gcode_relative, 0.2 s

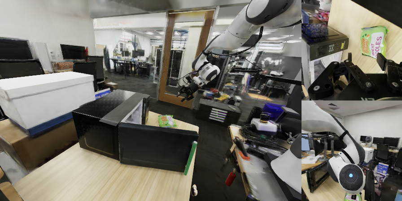R 490 -446 238, 60 29 -75, -67 -34 -66, 59. Camera 360 421 561, 38 -84 -40, -89 -44 8

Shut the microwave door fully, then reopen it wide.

G91 G1 X-0.3 Y0.0 Z-1.3 A-0.1 B0.1 C0.2 S58.4
